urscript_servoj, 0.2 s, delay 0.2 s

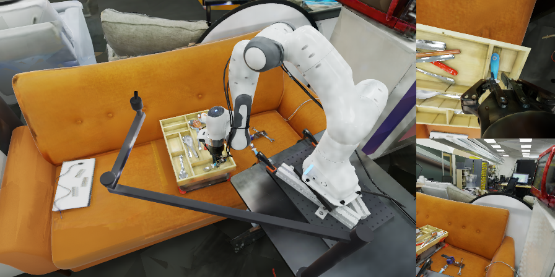R joints 21 58 6 -123 -37 177 -29, 359 259 151, -8 2 -100, -100 1 8, 25. Camera -259 655 1265, 55 -31 -78, -49 -87 0
servoj([0.3595, 1.0200, 0.1060, -2.1537, -0.6519, 3.0902, -0.5106])
rq_move(181)

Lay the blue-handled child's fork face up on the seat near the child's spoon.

servoj([0.3955, 1.0575, 0.0803, -2.1161, -0.6483, 3.1176, -0.4806])
